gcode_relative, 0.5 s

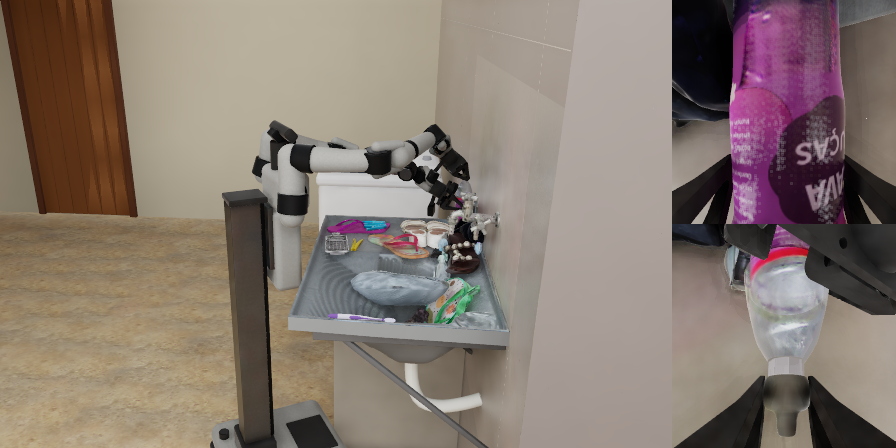R 687 -110 225, 68 -1 -73, 16 98 13, 26. L 699 -98 114, 69 -55 -46, 68 72 15, 63. Base. Camera -538 -1818 792, 37 87 -34, 92 -39 0

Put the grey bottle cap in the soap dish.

T1 G91 G1 X-0.7 Y1.2 Z3.4 A-2.3 B-2.0 C17.8 S14.5
T2 G91 G1 X0.0 Y0.0 Z0.0 A0.0 B0.0 C0.0 S49.7
